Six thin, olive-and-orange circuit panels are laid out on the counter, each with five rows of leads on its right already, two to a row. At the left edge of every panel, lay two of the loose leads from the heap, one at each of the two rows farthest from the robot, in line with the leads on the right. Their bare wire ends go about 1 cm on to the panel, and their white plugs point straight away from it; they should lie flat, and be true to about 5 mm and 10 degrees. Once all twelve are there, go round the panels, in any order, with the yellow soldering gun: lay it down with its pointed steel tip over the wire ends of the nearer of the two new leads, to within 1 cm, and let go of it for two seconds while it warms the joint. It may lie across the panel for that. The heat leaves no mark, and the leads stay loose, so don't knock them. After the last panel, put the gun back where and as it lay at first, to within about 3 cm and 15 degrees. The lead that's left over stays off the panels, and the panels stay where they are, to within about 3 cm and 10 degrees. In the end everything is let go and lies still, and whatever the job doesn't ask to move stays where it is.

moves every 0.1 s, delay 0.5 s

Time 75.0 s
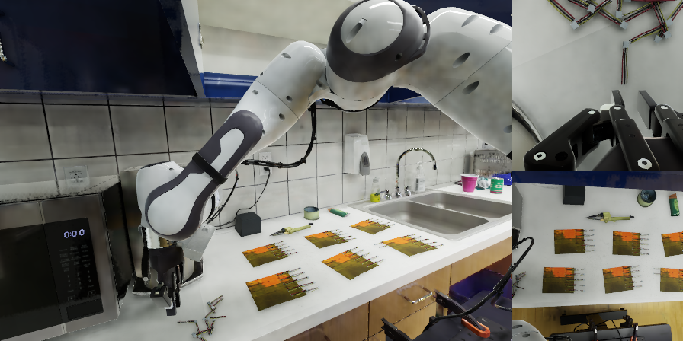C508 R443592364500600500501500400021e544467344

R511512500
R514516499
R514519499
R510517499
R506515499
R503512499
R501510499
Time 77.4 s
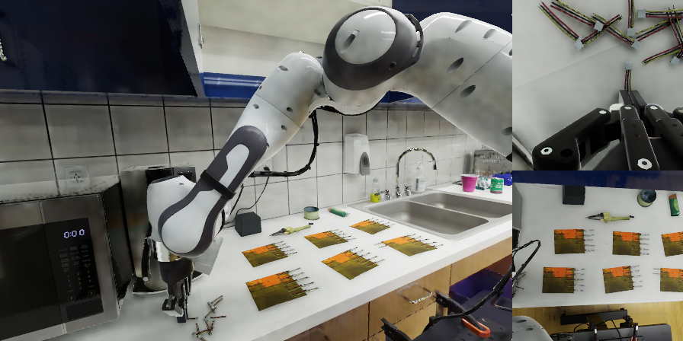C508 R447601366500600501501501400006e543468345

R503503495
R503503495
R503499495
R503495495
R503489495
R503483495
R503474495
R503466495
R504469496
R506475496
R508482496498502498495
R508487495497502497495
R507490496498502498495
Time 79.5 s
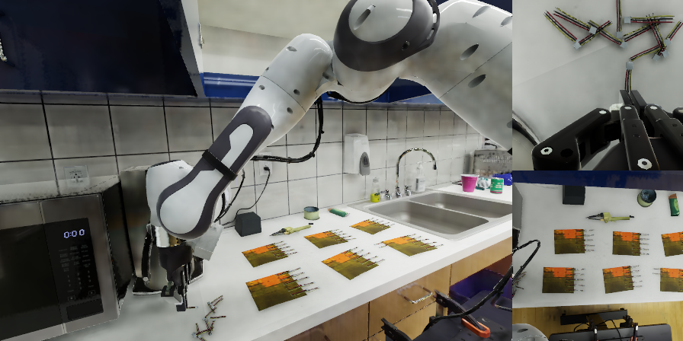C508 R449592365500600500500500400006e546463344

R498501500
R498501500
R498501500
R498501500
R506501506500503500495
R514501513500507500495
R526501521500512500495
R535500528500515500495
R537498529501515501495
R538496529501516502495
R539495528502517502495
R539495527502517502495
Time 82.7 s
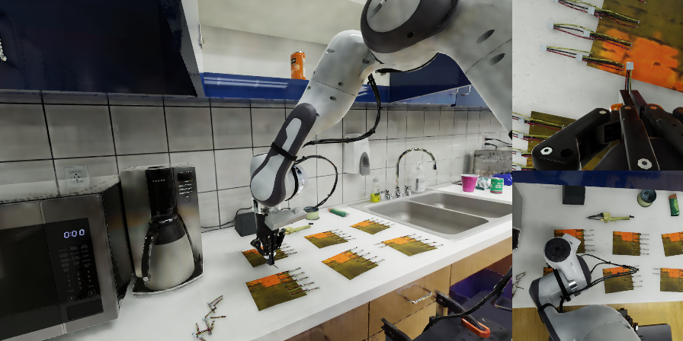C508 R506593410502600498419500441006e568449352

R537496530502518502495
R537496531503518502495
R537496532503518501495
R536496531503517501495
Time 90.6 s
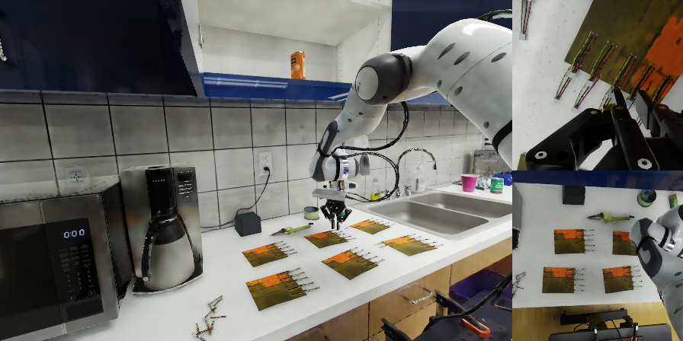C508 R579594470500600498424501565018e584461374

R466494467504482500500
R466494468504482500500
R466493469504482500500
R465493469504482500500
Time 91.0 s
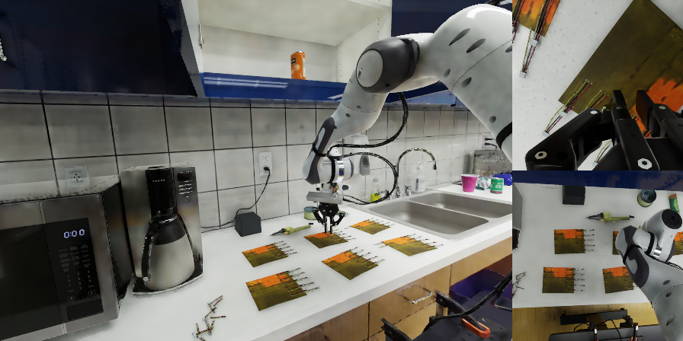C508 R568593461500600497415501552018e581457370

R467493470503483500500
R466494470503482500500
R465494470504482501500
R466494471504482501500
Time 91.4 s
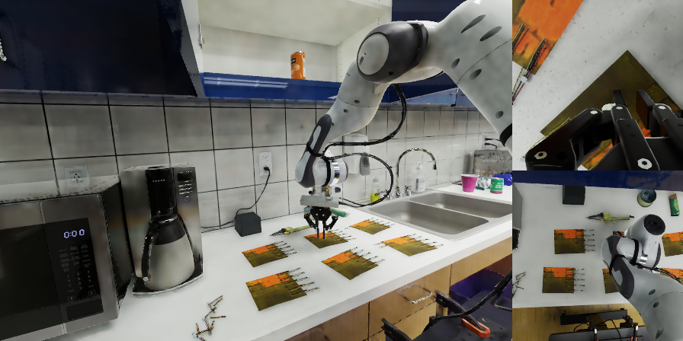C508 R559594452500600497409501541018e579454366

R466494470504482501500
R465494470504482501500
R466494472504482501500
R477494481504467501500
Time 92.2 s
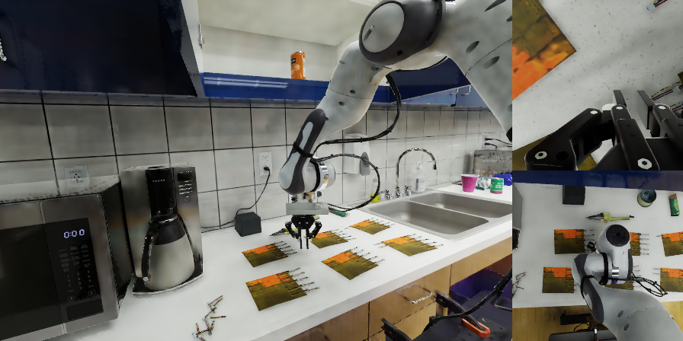C508 R536593432501600497401501510018e574449358

R501494503503431503500
R498494501503430503500
R497494501503430503500
R496494501503429503500
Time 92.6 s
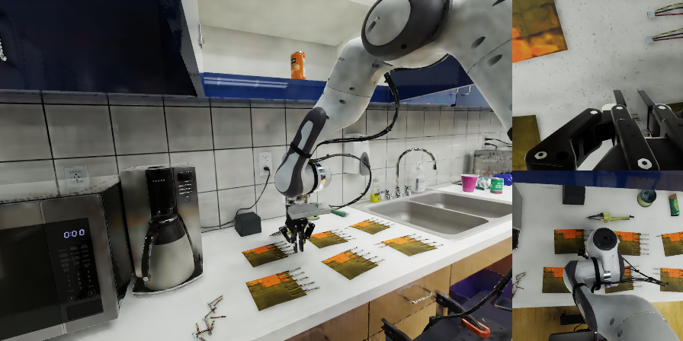C508 R531593428502600497406501465018e574449357

R497494501503429503500
R485495492503445503500
R473495483503461503500
R464496476503473502500
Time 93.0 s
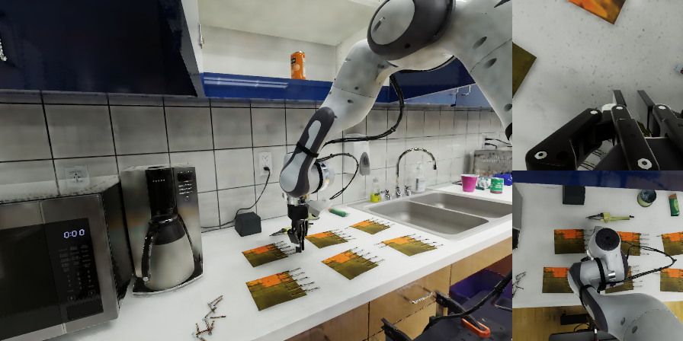C508 R533593428502600497450498414018e579448359

R459496472503478502500
R458496471503480502500
R460496472503481502500
R461496473503481502500
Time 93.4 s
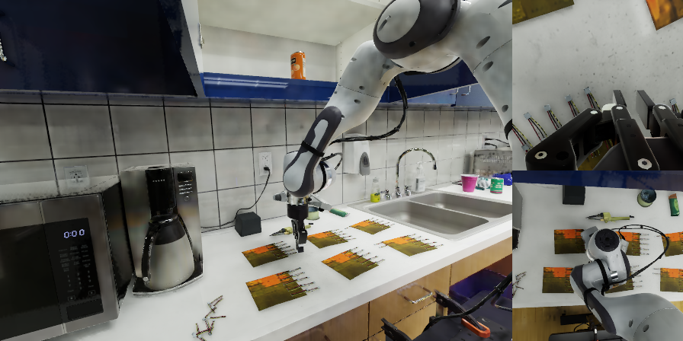C508 R532593427502600497509497400018e582448361

R461496473503482502500
R462497474503482502500
R461497473503482502500
R460498472502482502500
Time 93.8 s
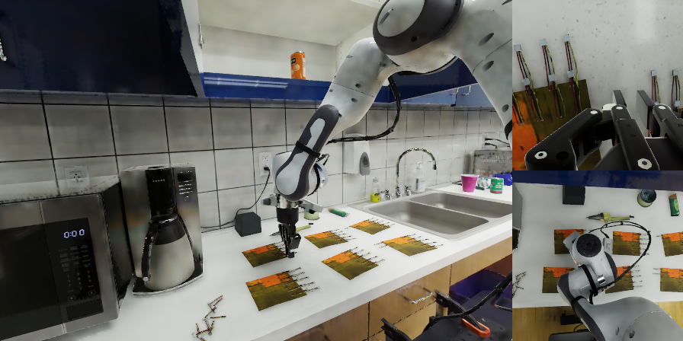C508 R521593418502600497529497404018e580448359

R460498473502482502500
R459499474502482502500
R457499475502482502500
R457500476502482502500
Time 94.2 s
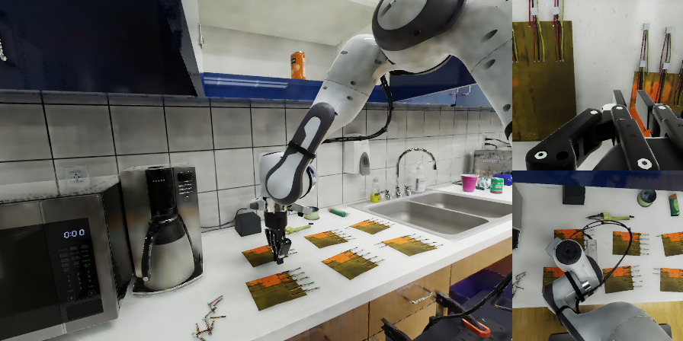C508 R510592409502600498544497410018e576448357

R456500476501482502500
R456500475501482501500
R457500476501482501500
R455500475501482501500
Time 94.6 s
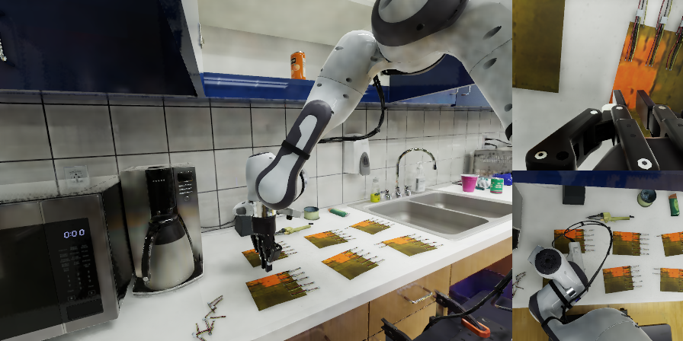C508 R500592400501600499557498418018e573448355

R456500476501483501500
R459500479501484501500
R466500484501487501500
R471500488501488501500
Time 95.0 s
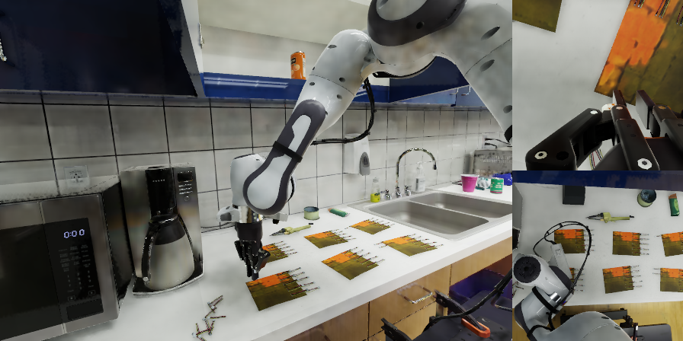C508 R490592391501600499568499427018e568450354

R475500491501489501500
R477500492501490502500
R478500493501491502500
R480500494501492502500
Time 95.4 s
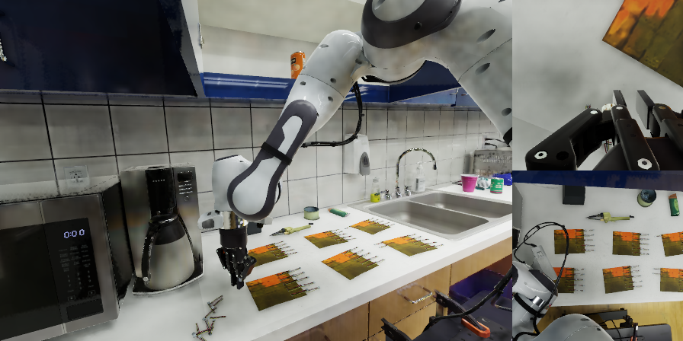C508 R479592382501600499578498437018e564452353

R481499494501493501500
R482499494501493501500
R482498494501493501500
R483498495501494501500
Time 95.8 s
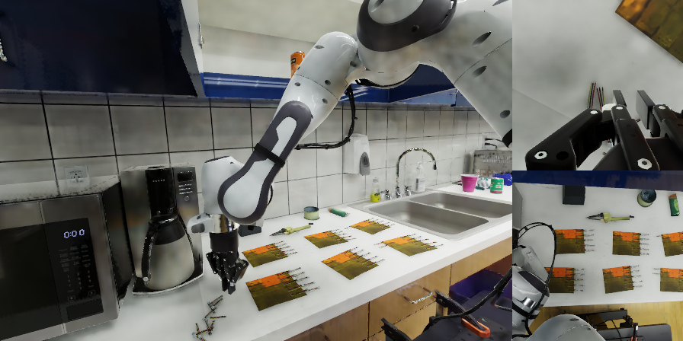C508 R475592379501600499582499443018e562454352

R485499497501495502500
R488499499501495502500
R489499500501496502500
R490499500501496502500
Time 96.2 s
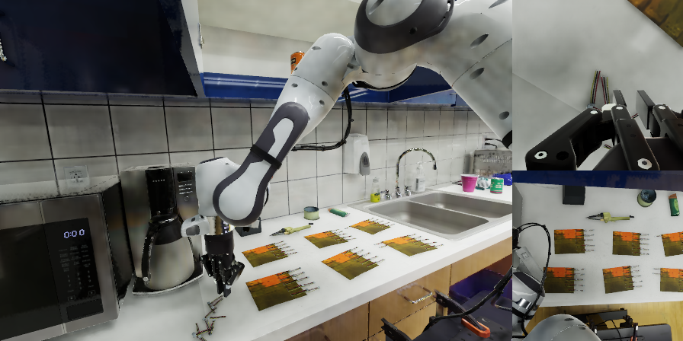C508 R472592377501600499584498446018e560455352

R490499500501496502500
R491499500500497501500
R494499500
R497500501
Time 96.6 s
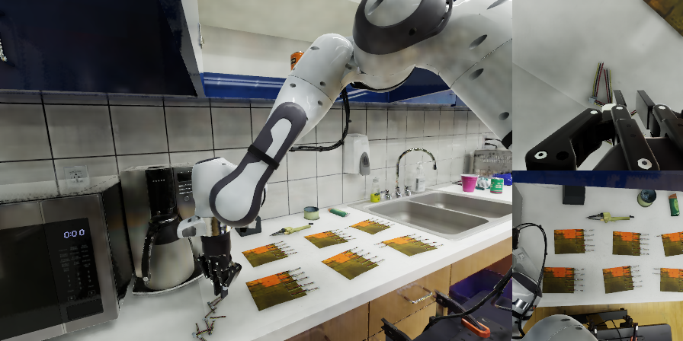C508 R470592376501600499585498447018e559455352

hold
hold
hold
hold
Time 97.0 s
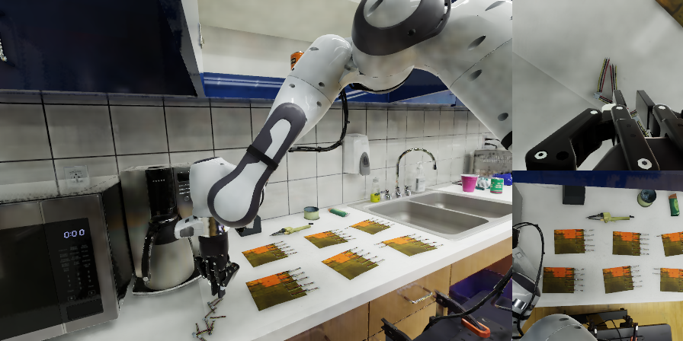C508 R468592376501600500587500450018e559456352

hold
hold
hold
hold
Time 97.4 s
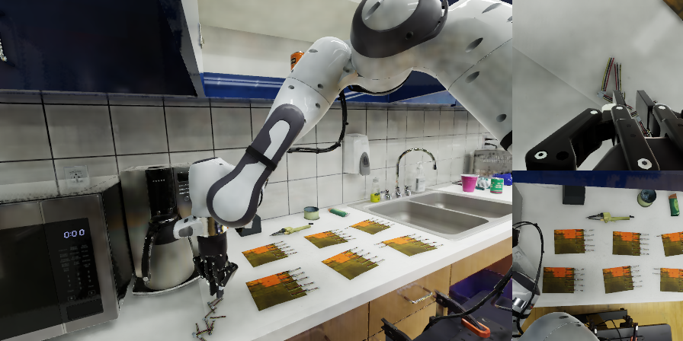C508 R468592376500600500587500450018e559456353

hold
R498499497500499500500
R495499495500498500500
R493499494500497500500
R492500493501497500500
R491501493501497500500
R491502493500497500500
R493502495
R495502498
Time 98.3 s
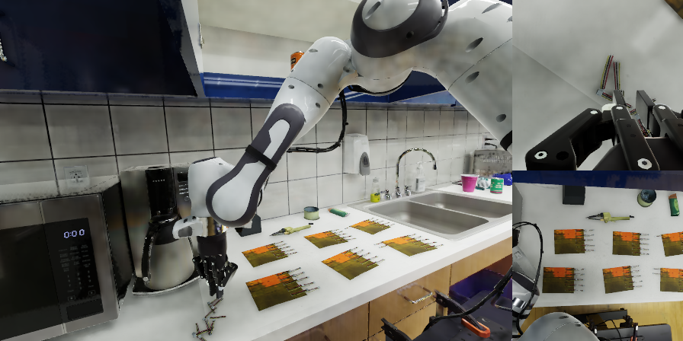C508 R467592375500600499587499451018e559456353

R497502499
R498502499
R498502499
R499502499
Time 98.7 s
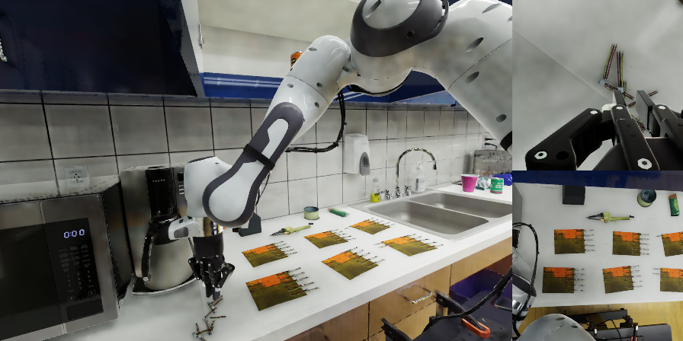C508 R465591373500600499589500454018e558456353

hold
hold
hold
R501500502
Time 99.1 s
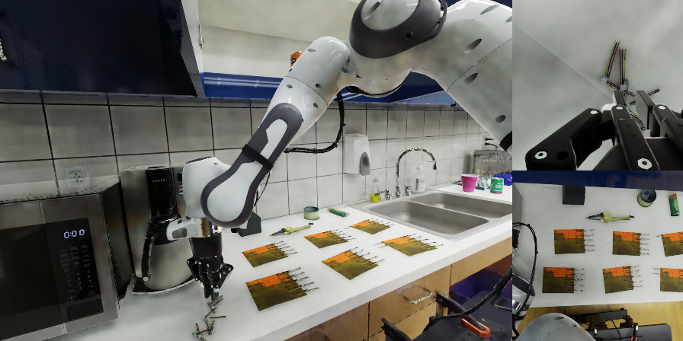C508 R465592373500600499589500454018e558457353

hold
hold
hold
hold
R503505507501499500500
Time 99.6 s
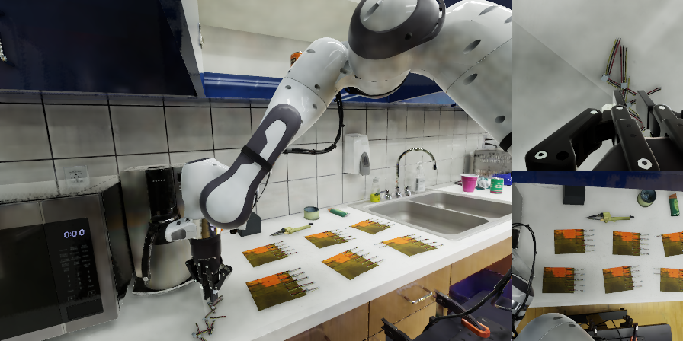C508 R464592373500600499589499455018e557457353

R506510512
R507511513
R506513513500498501500
R503513511
R501513510500498503500
R499512509500498503500
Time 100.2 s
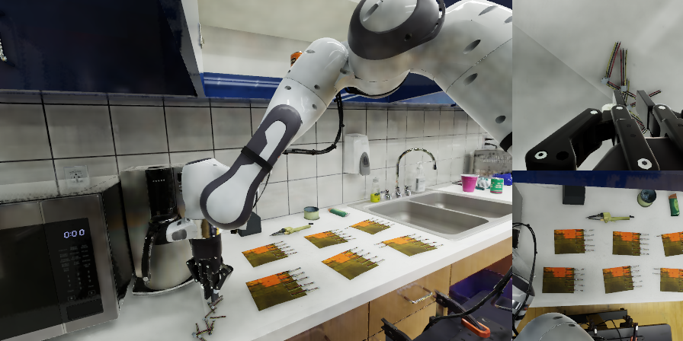C508 R465593374501600500589499455018e557458353

R498512507499498503500
R497510505499498503500
R495510504500499504500
R495510503500499504500
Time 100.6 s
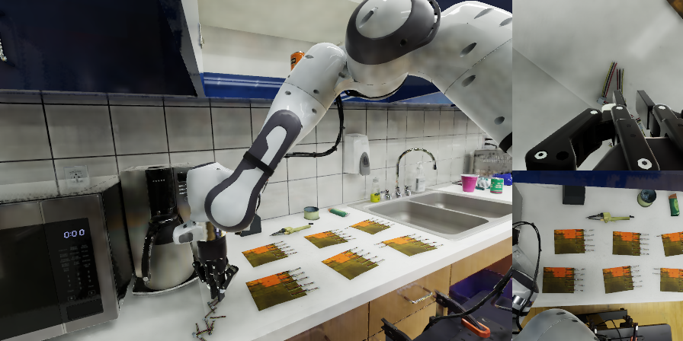C508 R468595377503600500590498456018e557458354

R495509502500500503500
R495509502500500503500
R495506502500500503500
R495505502500500503500
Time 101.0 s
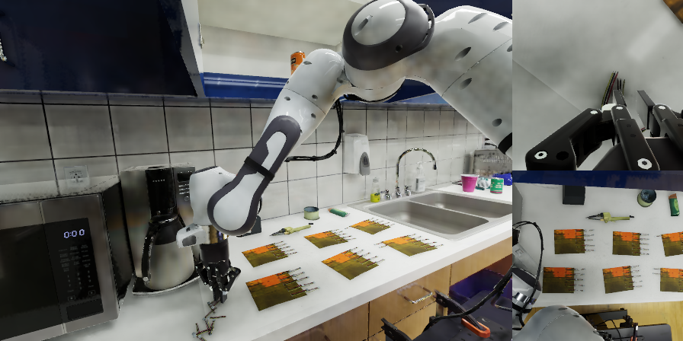C508 R469598379503600500590497457018e556460355

R495504501500500503500
R495504501500500503500
R495504501500500503500
R495504501500500503500
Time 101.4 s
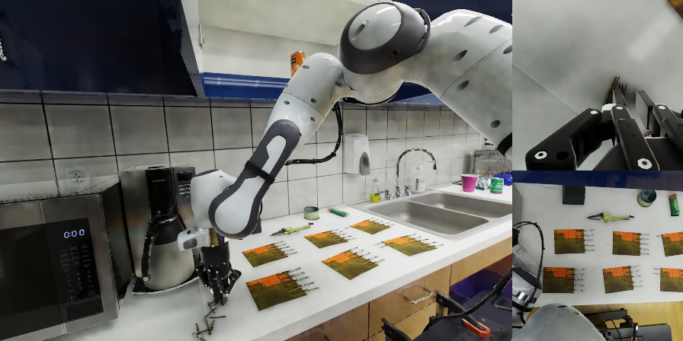C508 R469600379503600500591497458018e556461356

R496504501
R498504501
R499503500
R500503499
R501503499
R501503499
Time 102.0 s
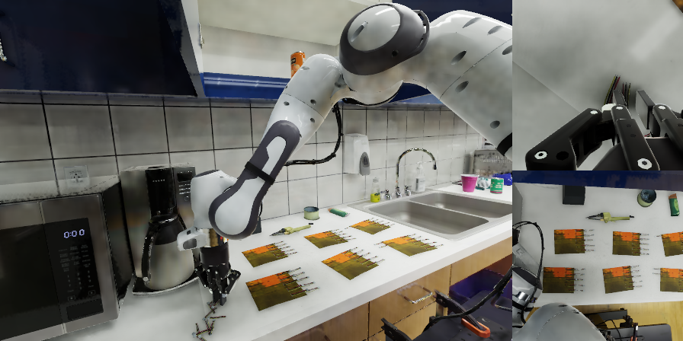C508 R468600379502600500591498458018e556462356

R501503498
R501503498
R501503498
R502503498
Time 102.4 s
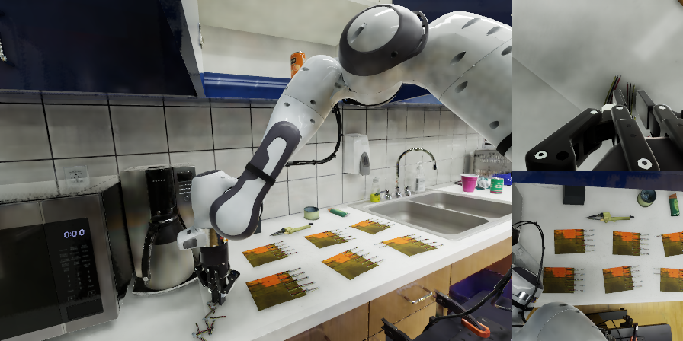C508 R467600380500600500591500458018e556462356

R502503498
R502503498499500500483
R502503498499500500483
R502503498499500500485
R505503496499500499494
R505503496499500498495
R505503496499500498495
R505503496
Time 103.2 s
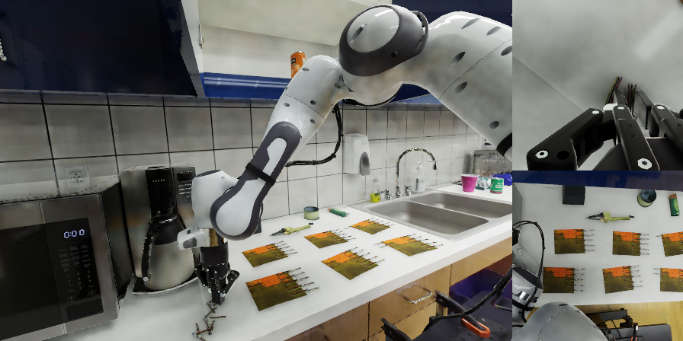C508 R467600380499600501591501458011e556462357

R505503496
R505503496
R505503496
R505498496
R505494496
R505488496
R505482496
R505474496
R506466496
R506468497
R507471497
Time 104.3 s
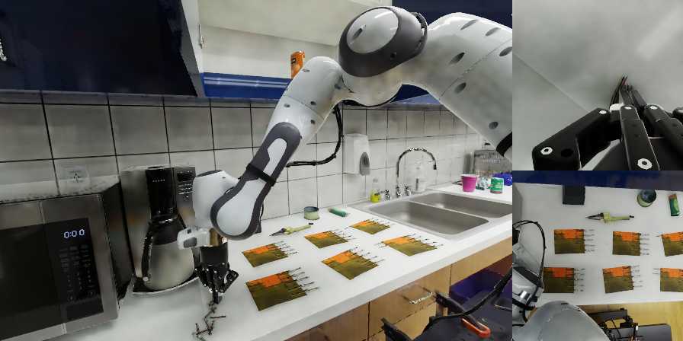C508 R467600380498600500591501458005e556462357

R508476496
R509480495
R509482495
R508484496
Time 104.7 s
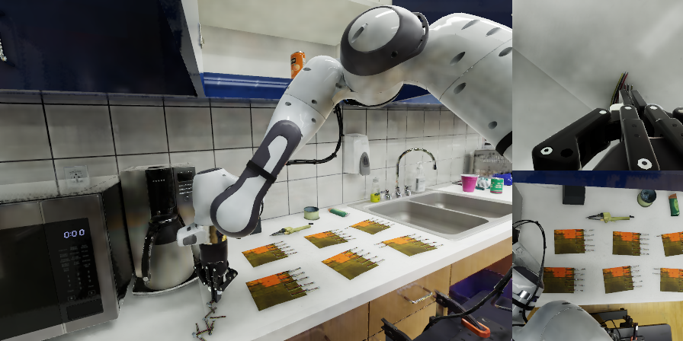C508 R466598380498600499590502457005e557462358

R506487498
R504493499
R502498499
hold
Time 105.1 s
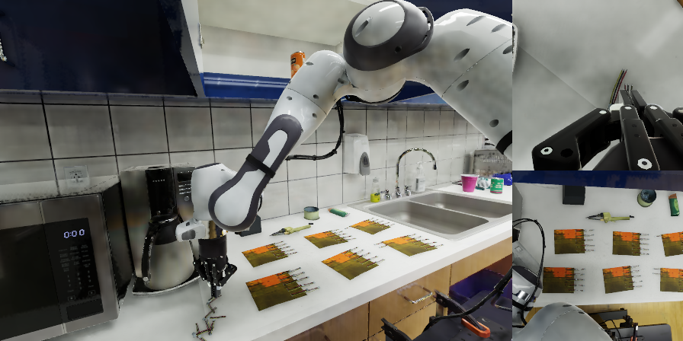C508 R466596380498600500590501457005e558460357

R499503500
R498503501
R497502502
R497502502
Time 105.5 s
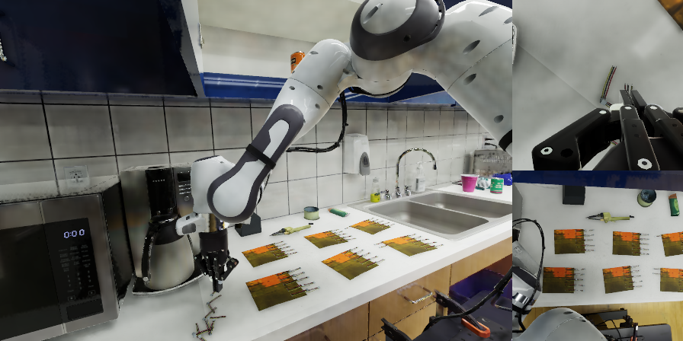C508 R468591379500600500591499458005e560457355

R497502502
R497502502
R497502502
R497502502
R505502508500501501495
R514502514500502501495
R525502521500504501495
R534501525500504501495
R537500524501504501495
R540497524501504502495
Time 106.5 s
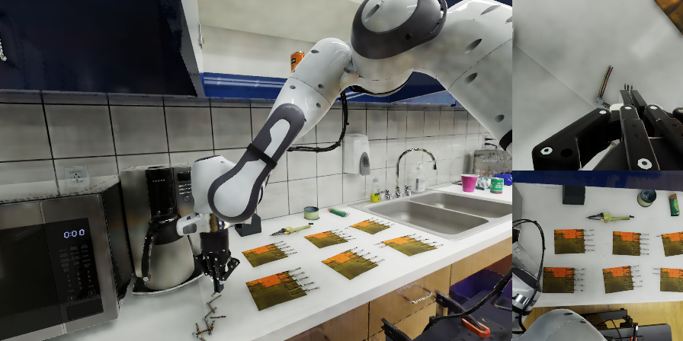C508 R469591379501600500591499458005e560456354

R541494522501504502495
R543493522501504501495
R544492523502504501495
R544492523502504501495
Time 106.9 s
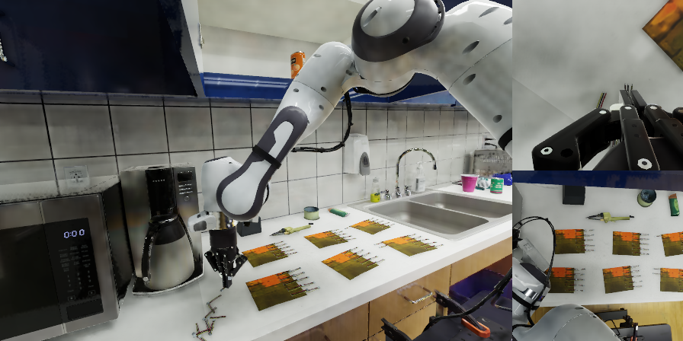C508 R475593386501600499589498454005e563456357

R544493522502504501495
R544493522502504501495
R543494522502505502495
R542494522501505502495
